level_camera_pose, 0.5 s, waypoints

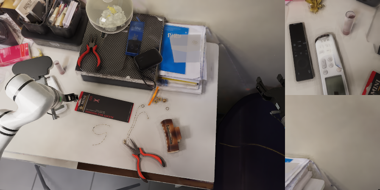R 396 764 354, -14 29 95, 99 1 15, 62. L -253 826 306, -6 95 29, 96 -2 27, 62. Camera 889, 0 93 37, 100 0 0
R599691339486529595599501515062 L437706327494595529596498527062

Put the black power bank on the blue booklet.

L465690339530590532585490448062
